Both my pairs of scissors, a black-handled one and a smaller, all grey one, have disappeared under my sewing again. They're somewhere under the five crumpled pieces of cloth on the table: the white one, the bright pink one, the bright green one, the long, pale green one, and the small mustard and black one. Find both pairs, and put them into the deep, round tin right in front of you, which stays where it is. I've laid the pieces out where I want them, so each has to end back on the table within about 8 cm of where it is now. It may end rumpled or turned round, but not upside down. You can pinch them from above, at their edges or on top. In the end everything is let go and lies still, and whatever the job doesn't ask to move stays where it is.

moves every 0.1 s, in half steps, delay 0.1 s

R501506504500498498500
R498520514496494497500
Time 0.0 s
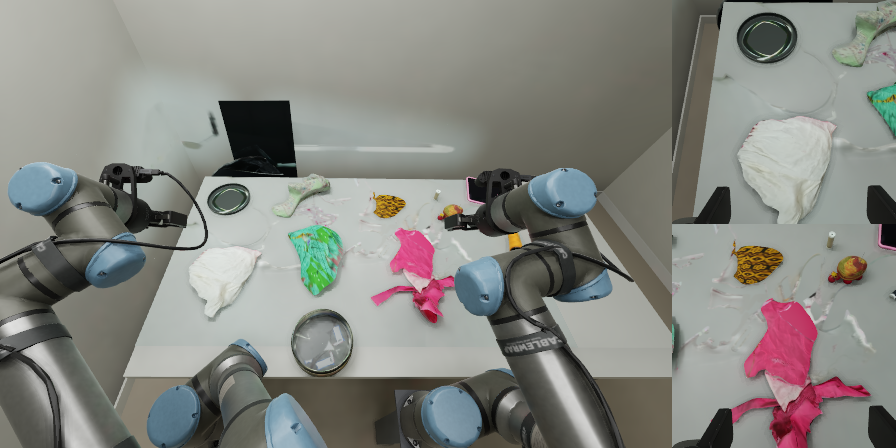C552 R586644361501588548600500497088 L399643361501587549600498501088

R498544531491486491500
R496568543486478488500
R499592553484470484500
R499612557482466484500
R504632558478462483500
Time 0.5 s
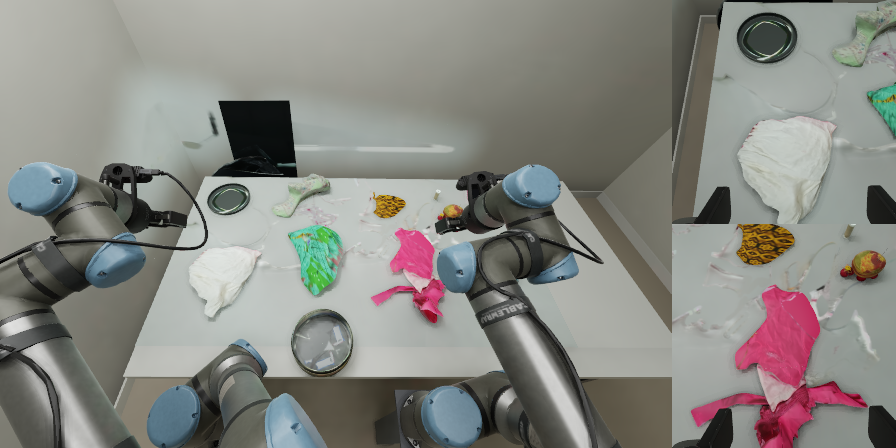C552 R585658369502592540599492513088 L399643361501587549600498501088

R507646552476458483500
R514658545474454485500
R516664532472452488500
R521666521472454490500
R521662507473454493500
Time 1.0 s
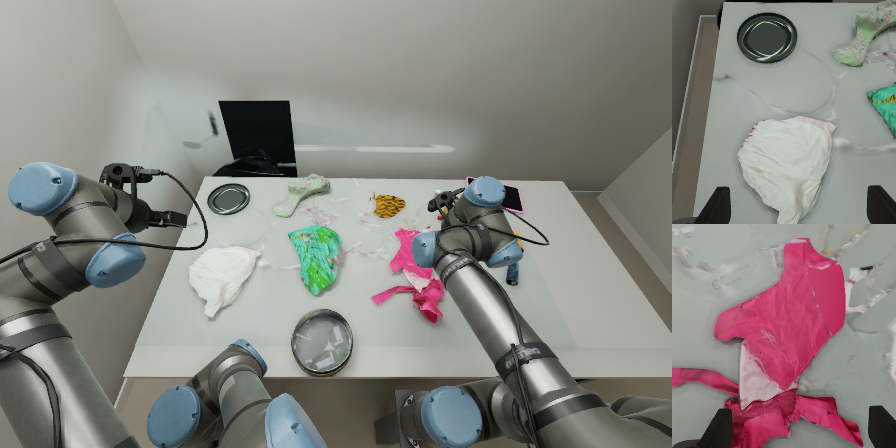C552 R588693379503598522587487548088 L399643361501587549600498501088

R522654497475458497500
R521640489478460499500
R518622484482466500500
R516602482484470500500
R512576482488478502500
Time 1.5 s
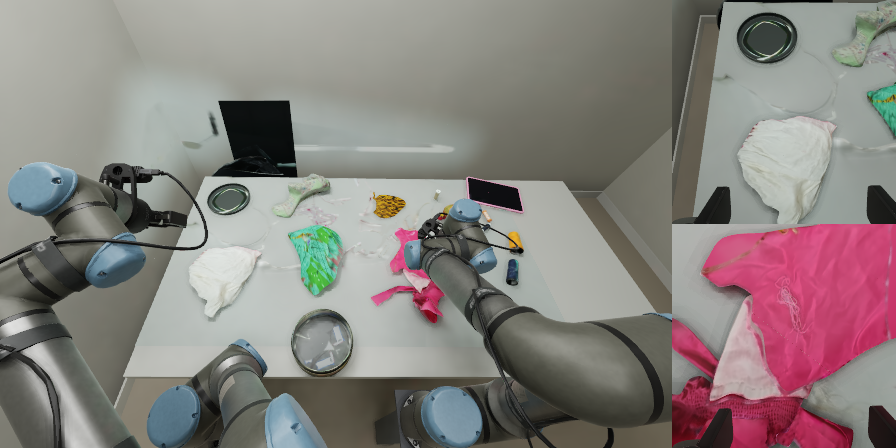C552 R592725378501600504567496574088 L399643361501587549600498501088

R509546489492486501500
R503520496
R500504500
hold
hold
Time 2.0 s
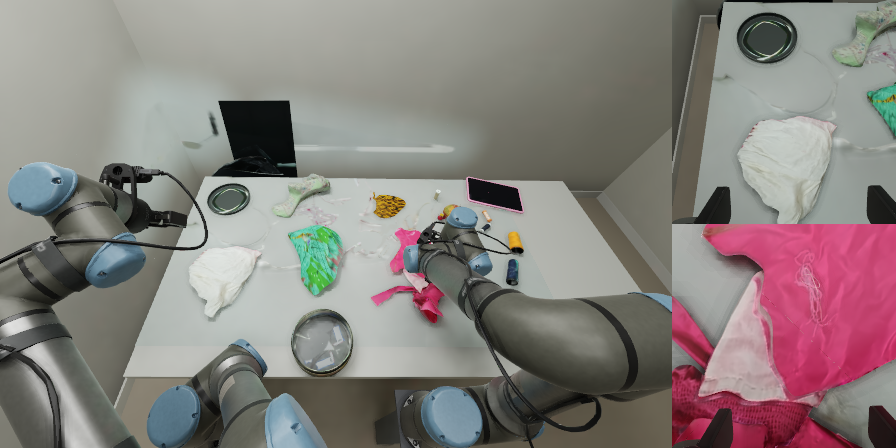C552 R594733376500600499561500580088 L399643361501587549600498501088

hold
R500512502500500500460
R500524502500500500460
R500534500500500500460
R500526498500500500474
R500516498500500500489
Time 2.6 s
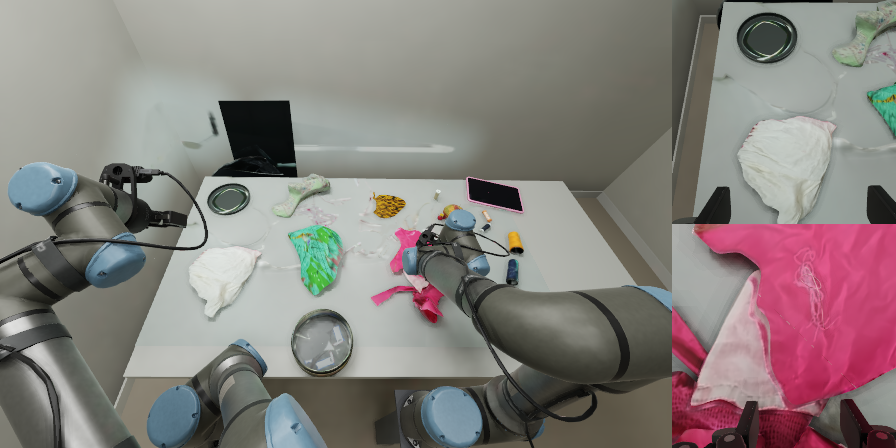C552 R594737376500600500561500580052 L399643361501587549600498501088

R500510498
R500506498500500500460
R500504500500500500460
R500502500500500500460
R500502500500500500471
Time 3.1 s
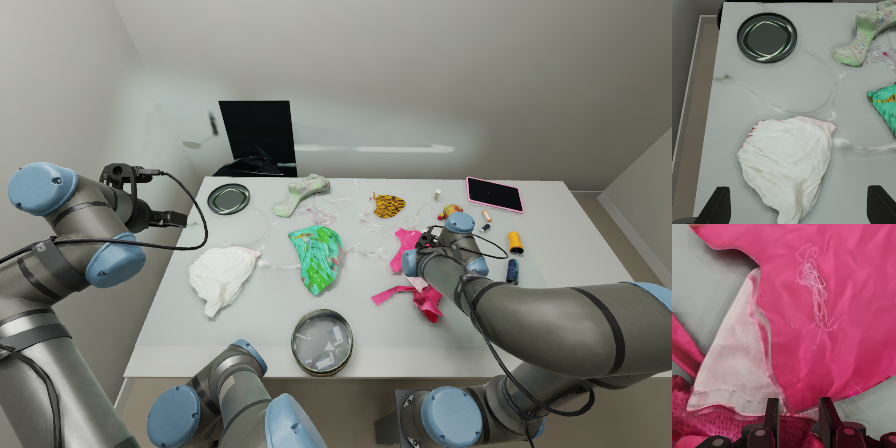C552 R594739376500600500561500580022 L399643361501587549600498501088

R500502500500500500486
R500502500500500500491
R500502500500500500491
R500500500500500500491
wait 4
R500488500
R500476500
R500464502
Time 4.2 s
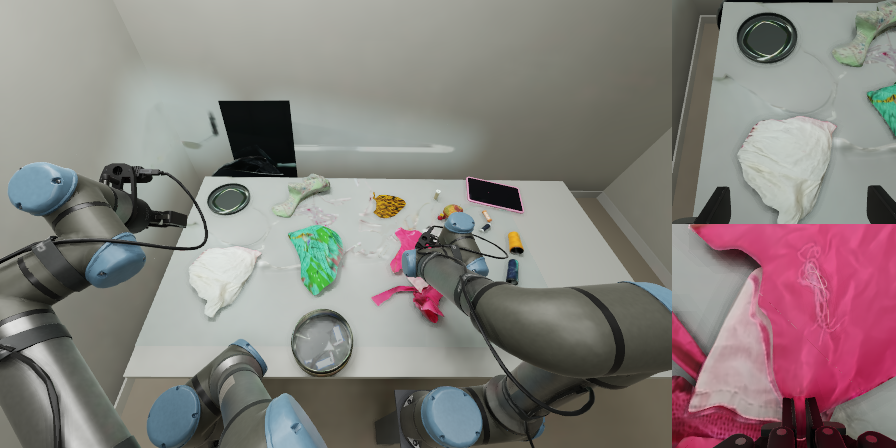C552 R594738375500600500561500580010 L399643361501587549600498501088

R500464502
R500464502
R500466502
R500464502
R500466502
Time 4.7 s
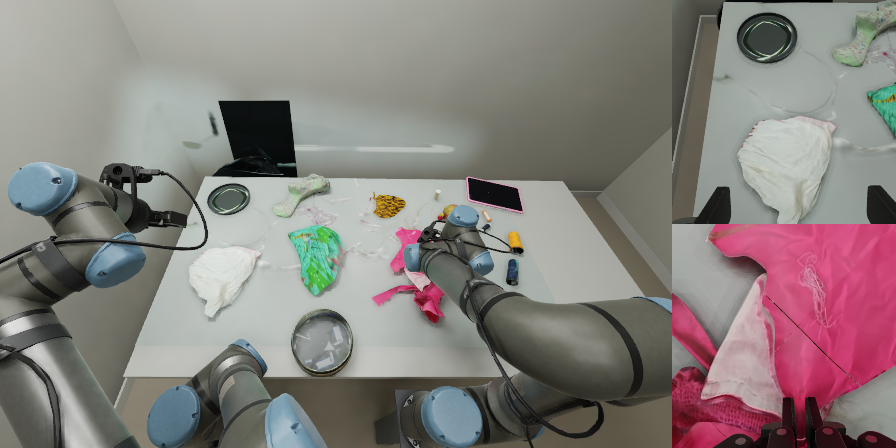C552 R594731375500600499561500580010 L399643361501587549600498501088

R500478502
R500492502
R500498502
hold
hold
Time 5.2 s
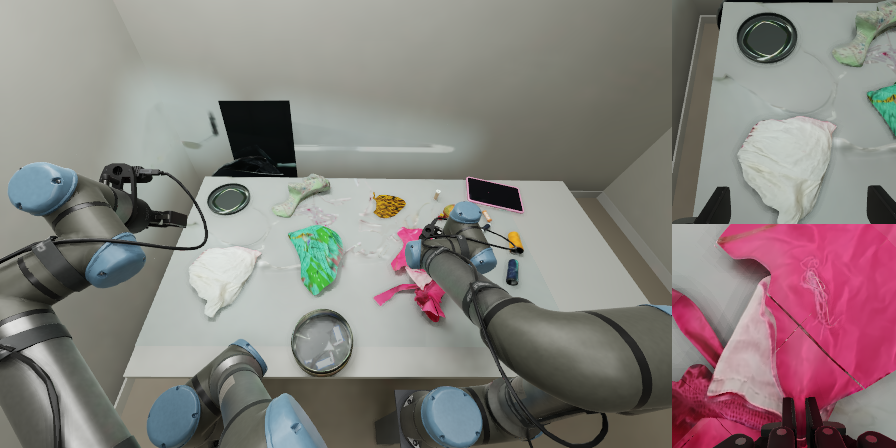C552 R594728375500600500561500580010 L399643361501587549600498501088

hold
R522498499
R577498488500504500491
R647500468500508500491
R696502444500512500491
R706502424500512500491
R679500420500510500491
